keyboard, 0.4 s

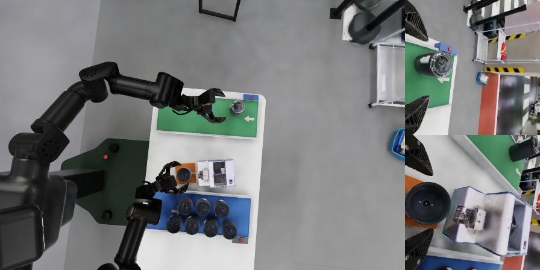R -86 1218 -95, 66 71 25, 35 0 -94, 94. L 113 1117 216, 82 57 4, 7 -3 -100, 94. Camera 1283, -1 100 8, 100 1 0

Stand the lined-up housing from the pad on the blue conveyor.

R> r1 w1 L> d8 f6 w6 i1 x1
